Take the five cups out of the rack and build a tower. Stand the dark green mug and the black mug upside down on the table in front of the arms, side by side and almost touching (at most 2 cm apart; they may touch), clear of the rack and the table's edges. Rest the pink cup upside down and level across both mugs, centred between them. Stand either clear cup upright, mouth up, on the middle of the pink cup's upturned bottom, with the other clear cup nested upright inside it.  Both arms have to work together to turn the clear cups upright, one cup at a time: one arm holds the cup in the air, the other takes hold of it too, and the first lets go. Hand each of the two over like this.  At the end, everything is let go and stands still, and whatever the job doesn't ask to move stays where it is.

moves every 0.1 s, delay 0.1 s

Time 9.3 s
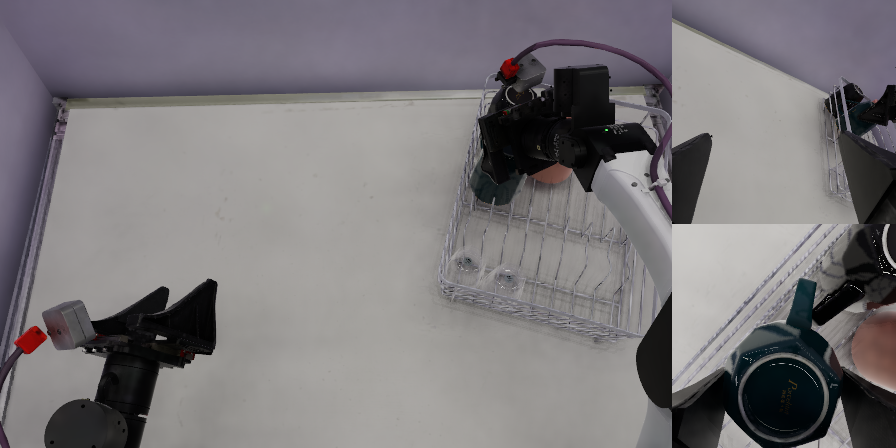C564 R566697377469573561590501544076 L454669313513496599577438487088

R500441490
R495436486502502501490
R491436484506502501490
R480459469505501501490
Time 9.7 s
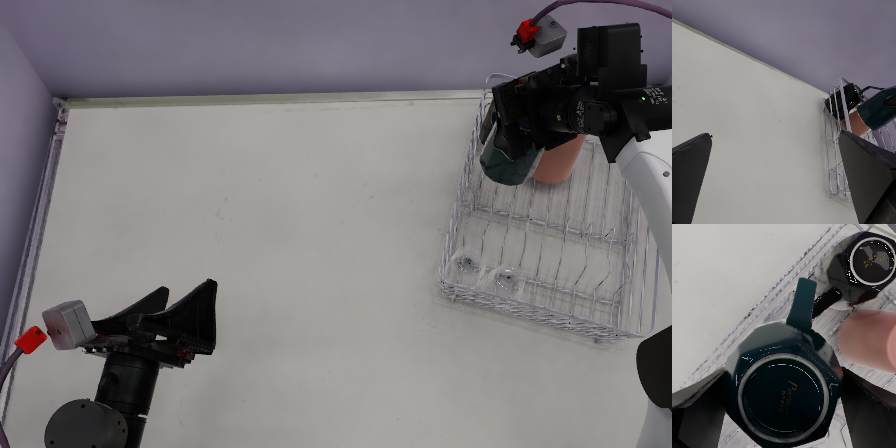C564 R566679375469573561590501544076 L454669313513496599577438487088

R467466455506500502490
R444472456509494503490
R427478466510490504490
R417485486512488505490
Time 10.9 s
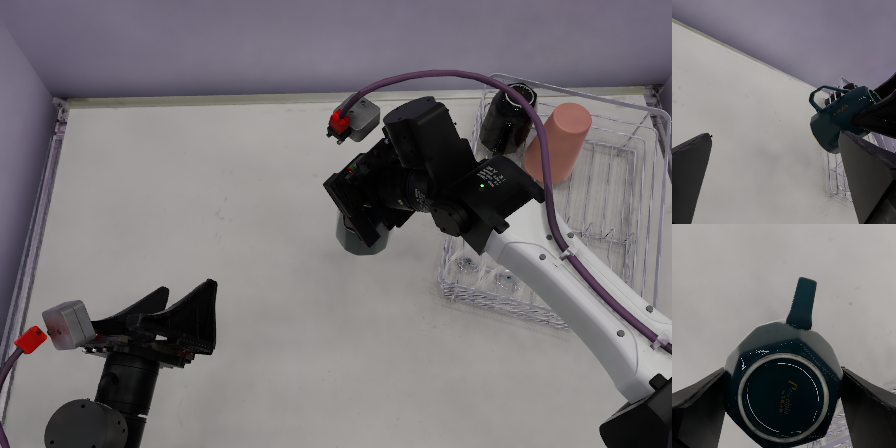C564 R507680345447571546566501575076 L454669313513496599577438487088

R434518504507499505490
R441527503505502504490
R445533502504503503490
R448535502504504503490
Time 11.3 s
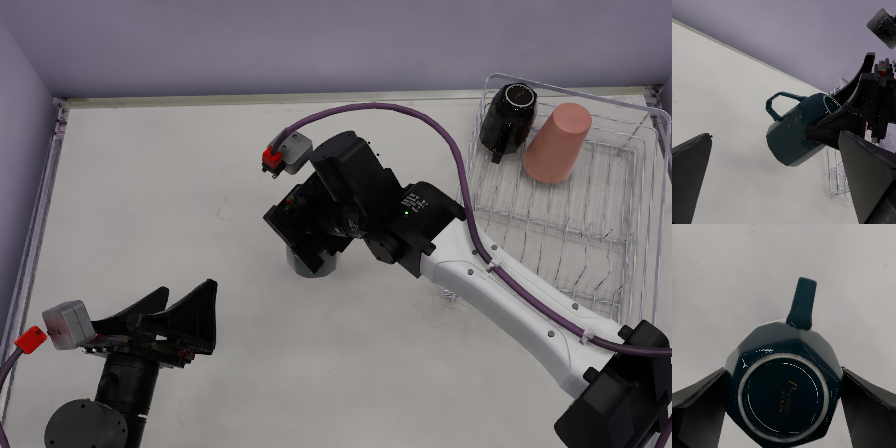C564 R489690340444572542561501579076 L454669313513496599577438487088

R450533502504503503490
R458525506505503504490
R465516509506503506490
R474509513507503507490
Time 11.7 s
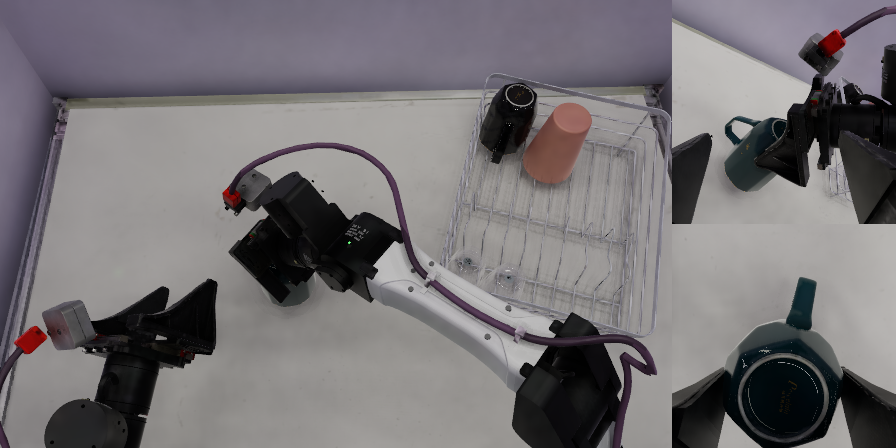C564 R478704335447576539560501580076 L454669313513496599577438487088

R479506515508504507490
R482510515507503507490
R484518512506503505490
R489528507503503503490
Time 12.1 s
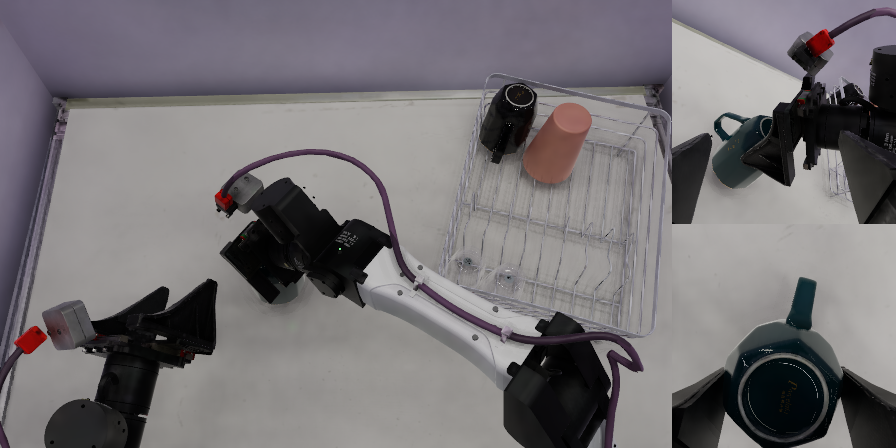C564 R475705337445572542561500579076 L454669313513496599577438487088

R492534504502502501490
R493527503502502501490
R492517505503502502490
R490507506504502503490
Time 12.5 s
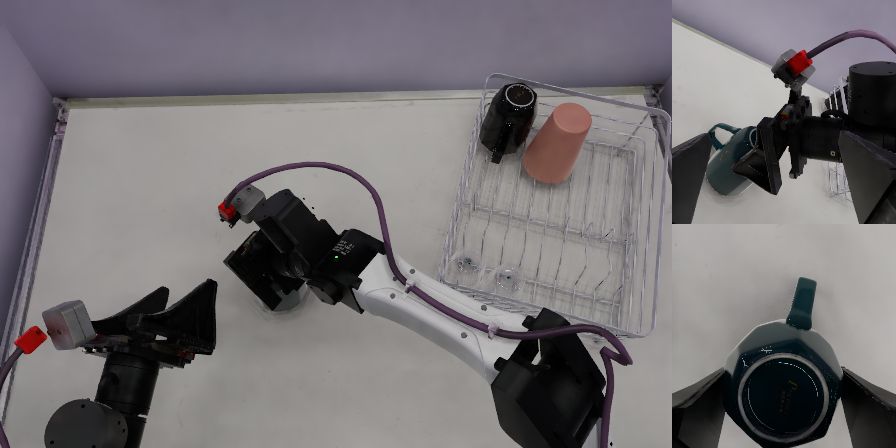C564 R476713336447574541561500579076 L454669313513496599577438487088

R489503507504502504490
R490504507504502504490
R490504506504502503490
R491504505503502503490
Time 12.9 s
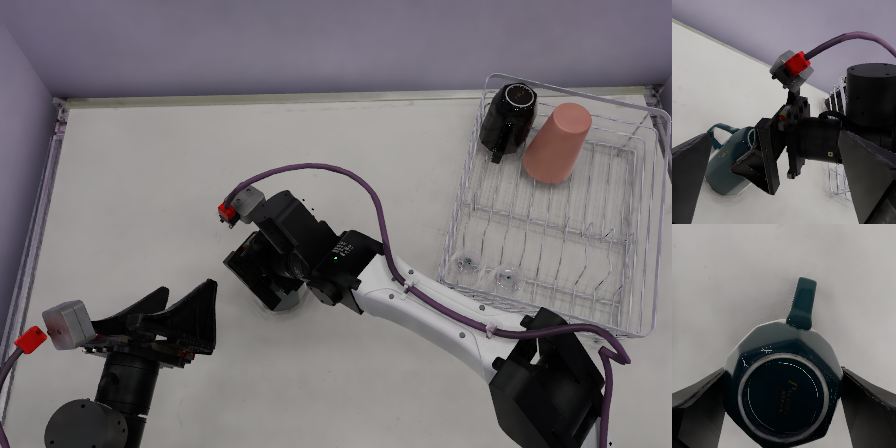C564 R475713337446573542561500579076 L454669313513496599577438487088

R493505504502502502490
R496503503
R499500503
R501500502
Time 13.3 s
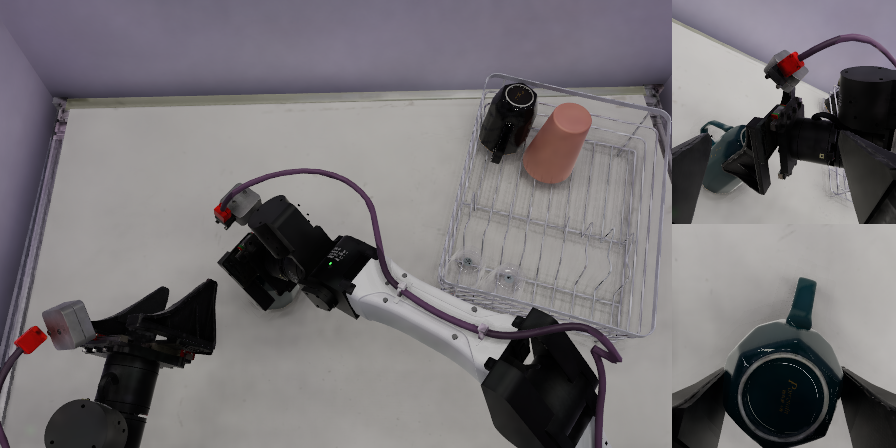C564 R473714337445571544562500578076 L454669313513496599577438487088

hold
hold
hold
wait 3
R501500500500500500514
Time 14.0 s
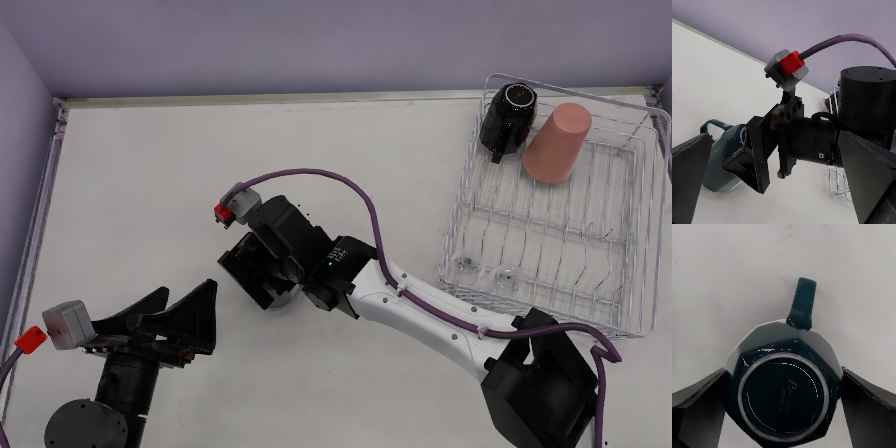C564 R473714338445571545563500578076 L454669313513496599577438487088

R501501500500500500514
R501501499500499500513
R503502498
R504504496498499498500
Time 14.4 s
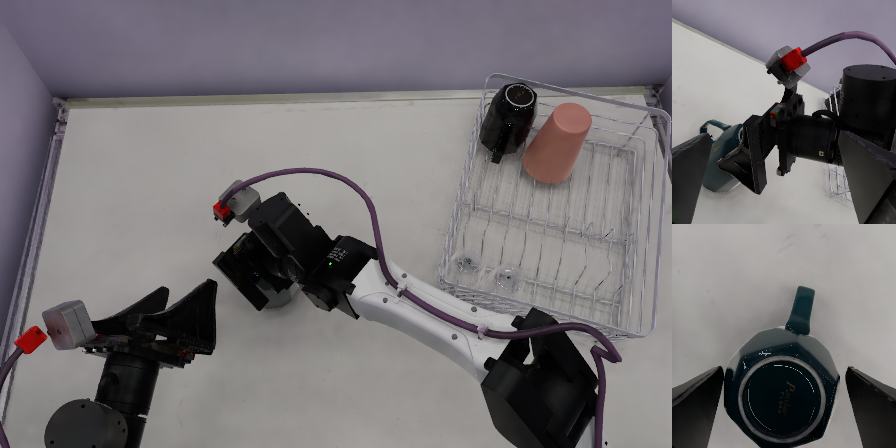C564 R472713339444569546563500578088 L454669313513496599577438487088

R504505495498499497500
R504504495498499498500
R508498492497500496500
R513491489495500494500
R514470489496501495500
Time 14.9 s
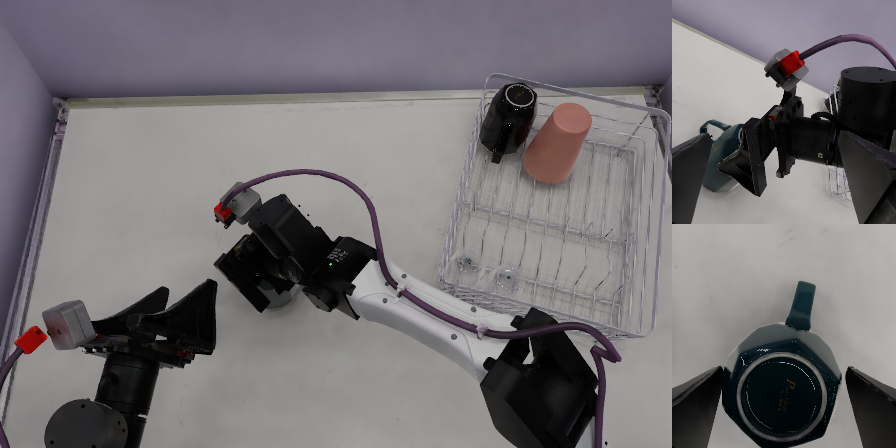C564 R473714338445571545563500578088 L454669313513496599577438487088

R514447491498501497500
R521425506503507502500
R529412518507513506500
R548422532509521507500
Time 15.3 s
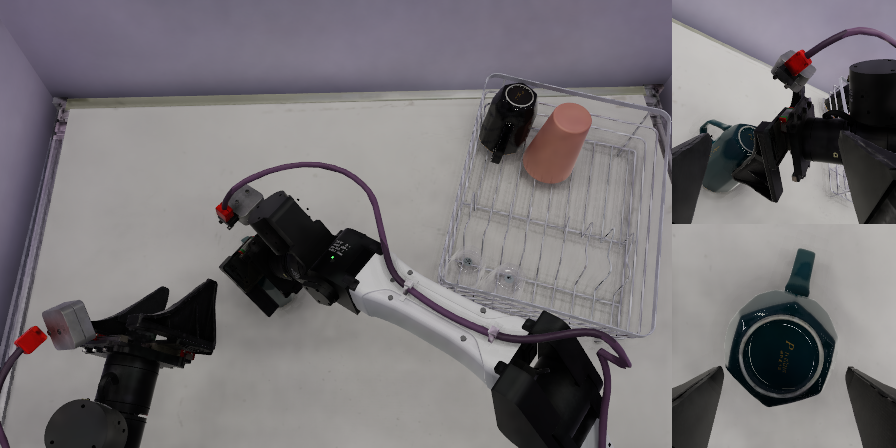C564 R477709335450576542563500577088 L454669313513496599577438487088

R565439546509528506500
R578460552507532504500
R583477550504533501500
R580483547504533501500
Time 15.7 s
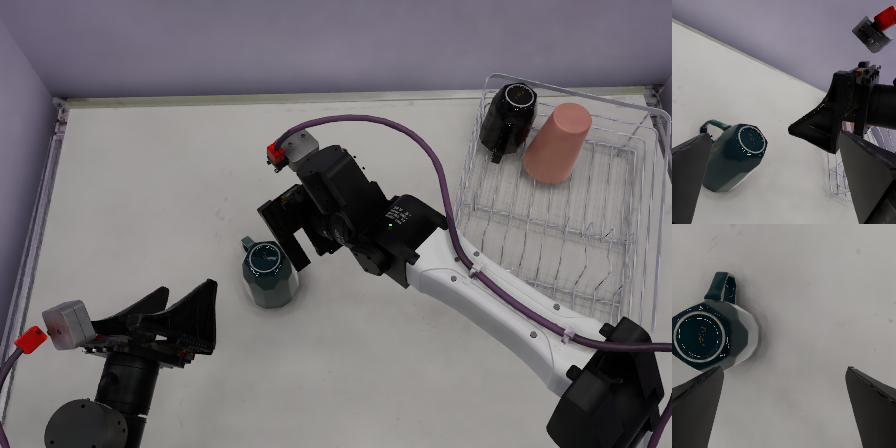C564 R495692347458570557580498561088 L454669313513496599577438487088

R577480545505532502500
R577479543505532502460
R579476544506532502460
R580480544506533502464
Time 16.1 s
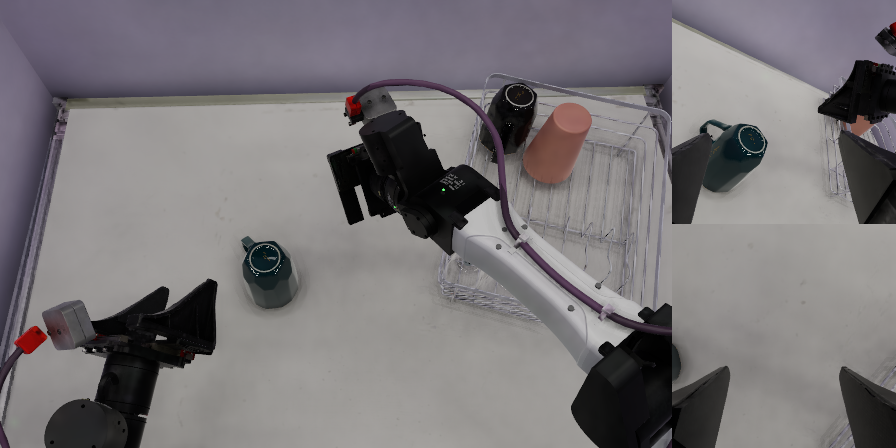C564 R517692361477570568594497535065 L454669313513496599577438487088

R581483543506533502492
R580485543506533501495
R579488544506533501500
R576495544505532500500
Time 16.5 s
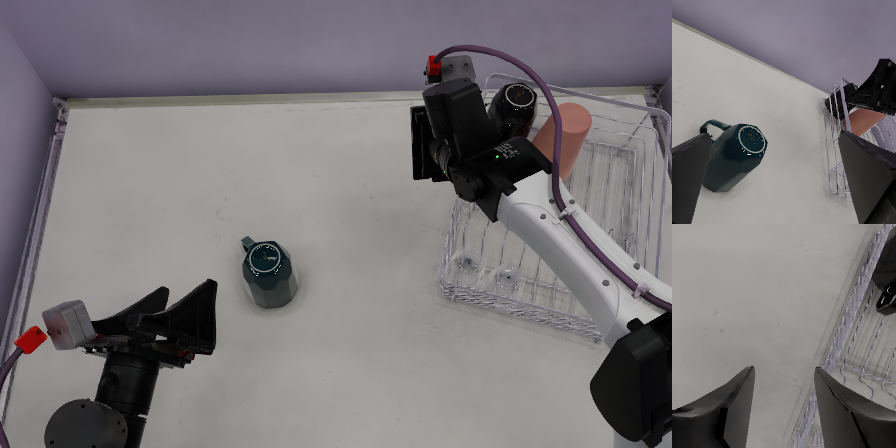C564 R541689374498567574600498505043 L454669313513496599577438487088

R574506542503531499500
R564511534501526499500
R554508529500522499500
R540502522501516499500
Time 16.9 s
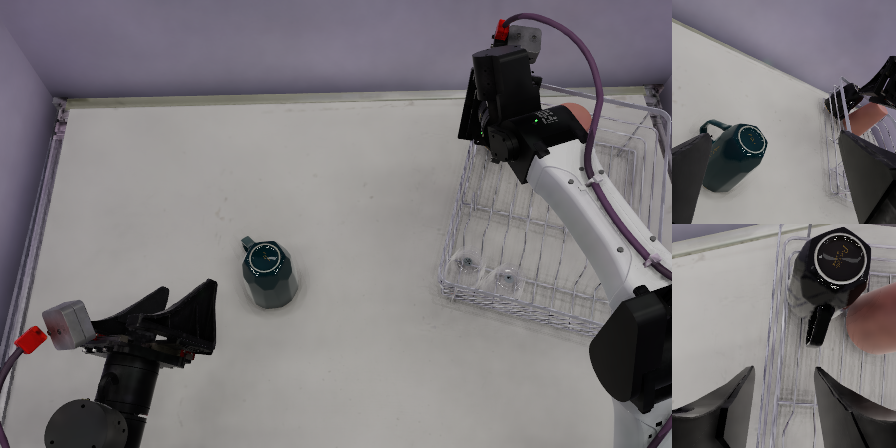C564 R561690387518564575598499478043 L454669313513496599577438487088

R529496519503512499500
R519498510502509499500
R512499506501506499500
R509500504500505499500
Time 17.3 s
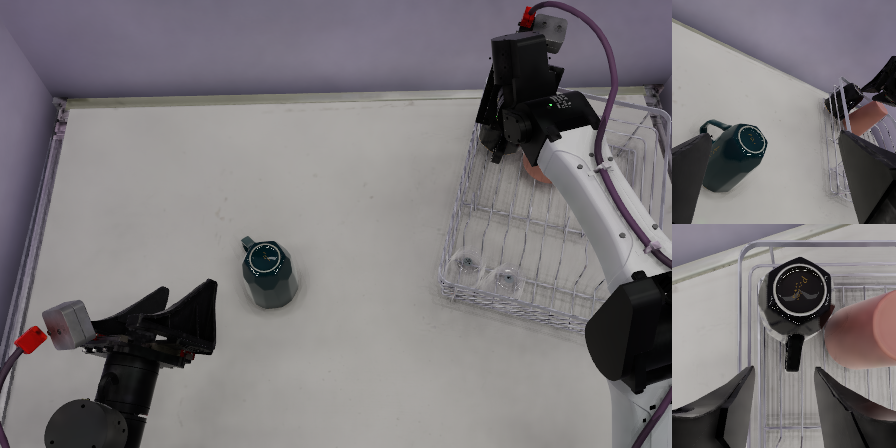C564 R568689391524563574595500469043 L454669313513496599577438487088

R509500504500504499500
R509500504500504499500
R509501504500504499500
R508501503500504499500
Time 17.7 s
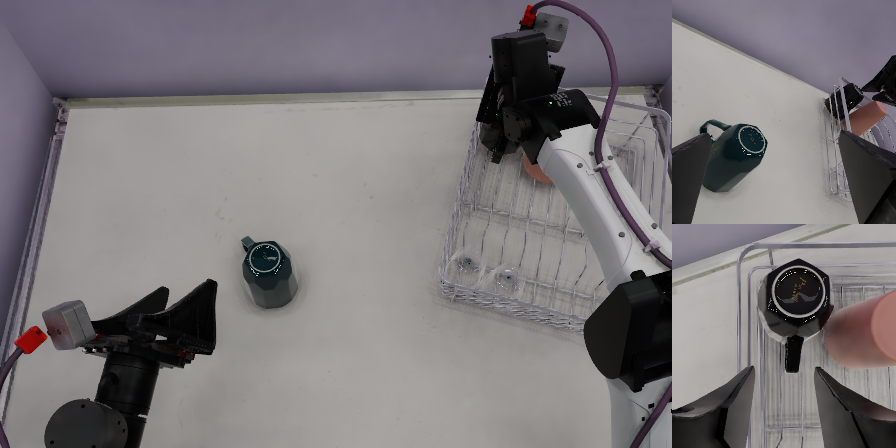C564 R568689392525563574595500468043 L454669313513496599577438487088

R506501501500503499500
R503500500
hold
hold
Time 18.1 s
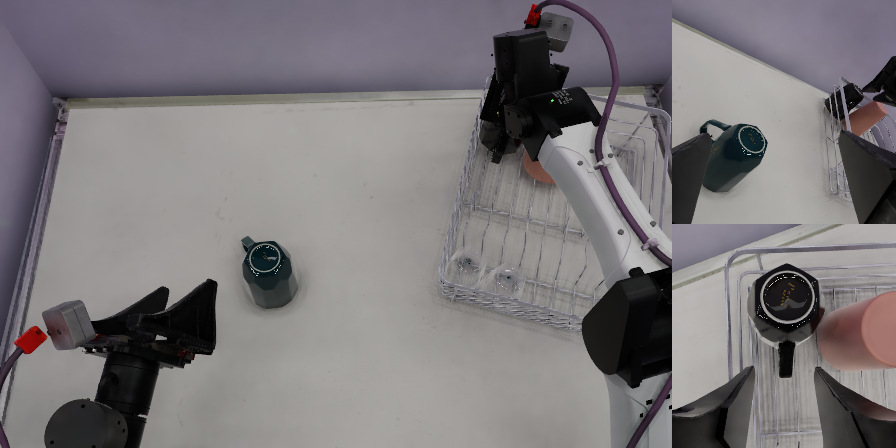C564 R570690392528563572594499465043 L454669313513496599577438487088

hold
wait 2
R499505504502500501500
R499510507504501501500
R500522508504502501500
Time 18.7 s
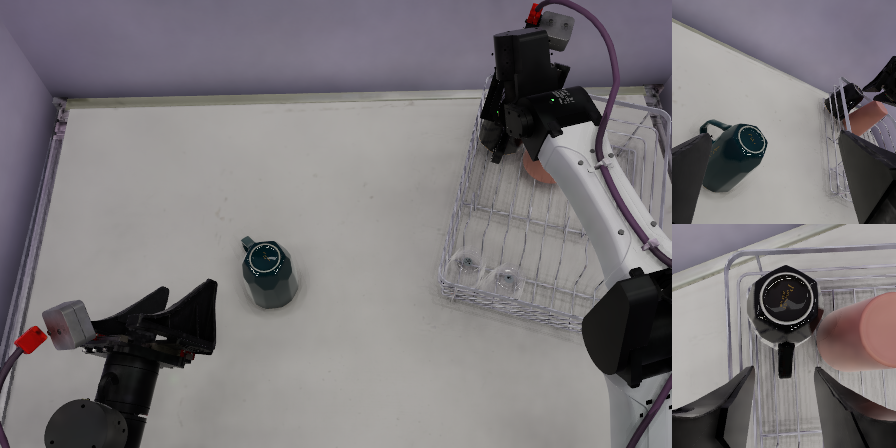C564 R570689393528562573594499465043 L454669313513496599577438487088

R501534507503502501500
R501539505502502500500
R501537506502502501500
R502532506503502501500
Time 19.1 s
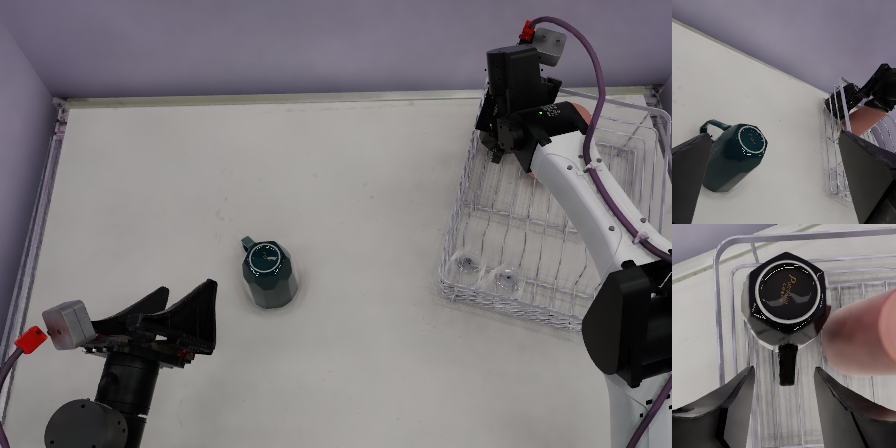C564 R570699393529563572593499463043 L454669313513496599577438487088

R502532506
R502532505
R503532505501500500500
R503532503500500500500
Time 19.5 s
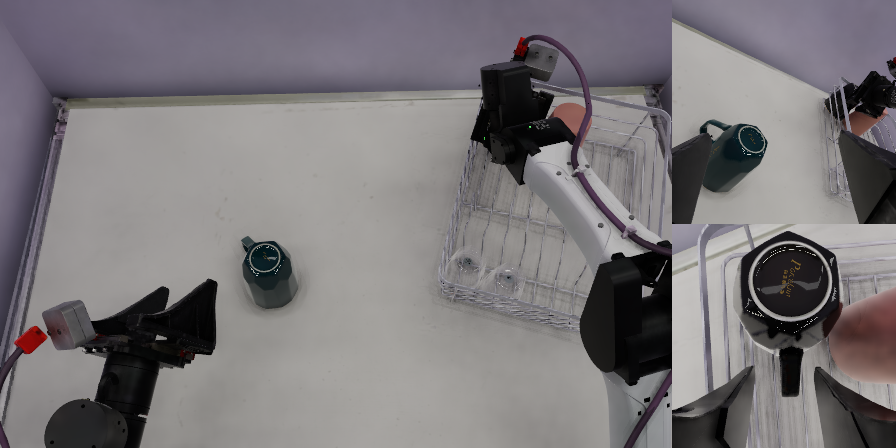C564 R570707394530562573593500462043 L454669313513496599577438487088

R504532500499500499500
R503525499
R500520498
R497517498
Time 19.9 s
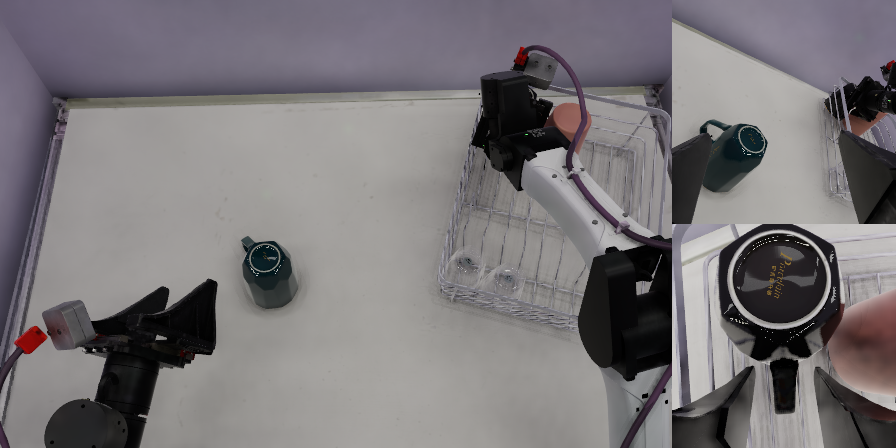C564 R572712395531562572592499461043 L454669313513496599577438487088

R497512497
R497509498
R497509498
R497507498
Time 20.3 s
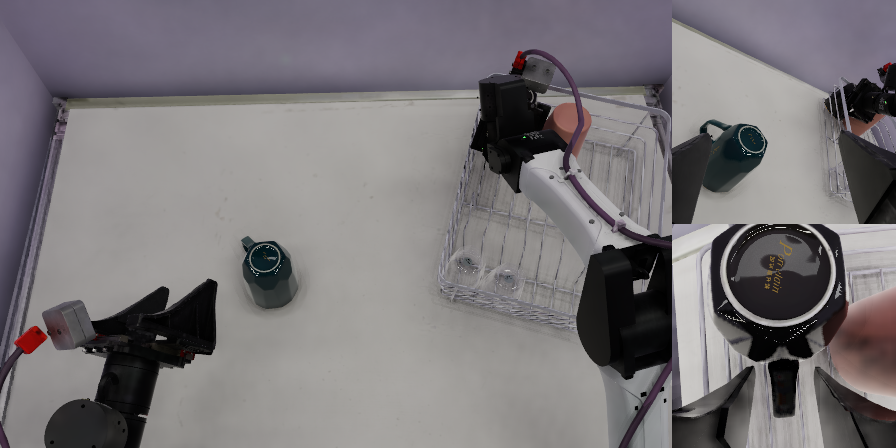C564 R572714395531562572592499461043 L454669313513496599577438487088

R497504499
R497501500
R498500500
hold
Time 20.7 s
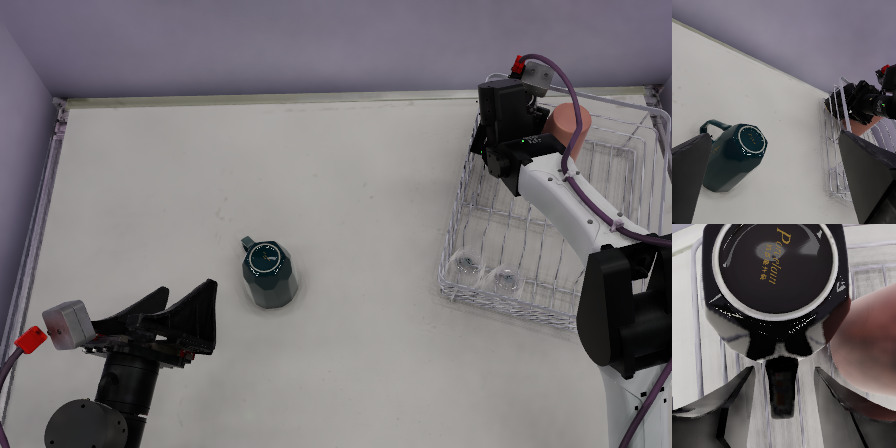C564 R572716395531562572592499461043 L454669313513496599577438487088

hold
hold
R499500499499500500460
R500500499499500500460
